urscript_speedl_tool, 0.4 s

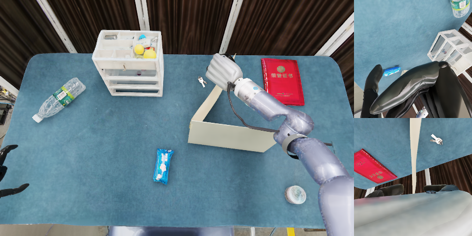R 161 645 411, 29 80 52, -86 -1 50, 34, tips -1 93 114, -15 122 141, -18 79 85, -37 77 79, -49 76 65. L -437 647 98, 53 69 50, -18 -49 86, 102, tips 18 68 139, 24 157 142, 28 79 84, 40 79 69, 58 77 63. Camera 862, 0 93 36, 100 0 0

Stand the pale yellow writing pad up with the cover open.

speedl(in_tool([-0.049, -0.080, -0.153, 0.01, 0.00, -0.01]), a=5) # right
rq_move(63) # right
set_thumb([-0.007, -0.019, 0.031]) # right
set_index([0.002, 0.041, 0.005]) # right
set_middle([0.000, 0.000, 0.000]) # right
set_ring([0.000, 0.000, 0.000]) # right
set_little([0.000, 0.000, 0.000]) # right
speedl(in_tool([0.000, 0.000, 0.000, 0.00, 0.00, 0.00]), a=5) # left
rq_move(0) # left
set_thumb([0.000, 0.000, 0.000]) # left
set_index([0.000, 0.000, 0.000]) # left
set_middle([0.000, 0.000, 0.000]) # left
set_ring([0.000, 0.000, 0.000]) # left
set_little([0.000, 0.000, 0.000]) # left
